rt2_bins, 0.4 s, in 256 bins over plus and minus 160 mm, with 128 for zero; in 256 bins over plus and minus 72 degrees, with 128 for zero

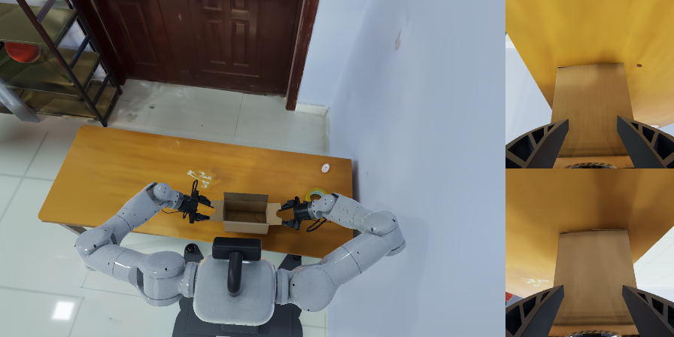R 348 -160 117, 1 76 -65, -100 1 0, 55. L 345 154 115, 0 -76 -65, 100 0 -1, 56. Camera -118 -35 1406, 48 1 -88, 6 -100 2

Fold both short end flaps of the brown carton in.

0 128 131 158 122 128 129 100 127 125 157 133 127 129 100
